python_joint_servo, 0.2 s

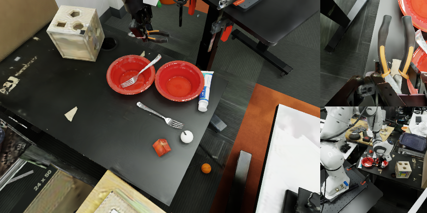R joints -5 36 -3 -133 35 156 15, 425 -51 122, -15 23 -96, 84 53 0, 44. Camera 766 409 653, -30 -35 -89, -76 66 0
arm.servo_j([-0.095, 0.631, -0.051, -2.323, 0.609, 2.723, 0.267])
arm.gripper.move(0.044)

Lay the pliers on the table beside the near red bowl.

arm.servo_j([-0.109, 0.627, -0.048, -2.354, 0.733, 2.829, 0.360])
arm.gripper.move(0.004)
